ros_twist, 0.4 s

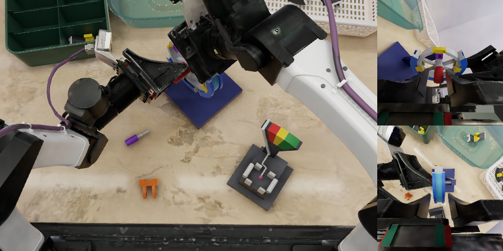R 348 -17 228, 46 43 -78, 68 -73 1, 52. L 359 33 159, 70 -71 1, -21 -20 96, 47. Camera -2 -2 848, 33 1 -94, 1 -100 -1

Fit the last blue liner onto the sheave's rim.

right_twist: {linear: {x: -0.037, y: -0.030, z: 0.064}, angular: {x: -0.06, y: 0.06, z: 0.00}}
right_gripper: {position: 0.052}
left_twist: {linear: {x: -0.072, y: 0.080, z: -0.020}, angular: {x: 0.06, y: 0.06, z: -0.01}}
left_gripper: {position: 0.050}
